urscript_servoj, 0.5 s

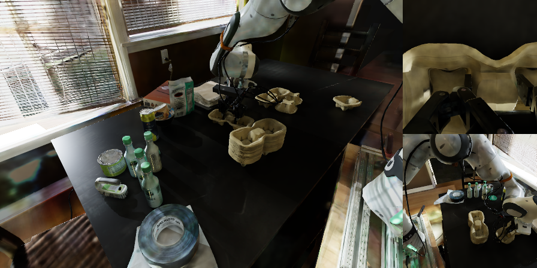R joints -1 52 -24 -98 45 133 36, 586 -217 26, -1 22 -98, 100 4 0, 56. Camera 199 506 540, 50 -64 -58, -80 -59 -4
servoj([-0.0201, 0.9160, -0.4252, -1.7061, 0.7834, 2.3273, 0.6288])
rq_move(91)

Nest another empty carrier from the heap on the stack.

servoj([0.0415, 0.7807, -0.5039, -1.7722, 0.7250, 2.2488, 0.6691])
rq_move(207)
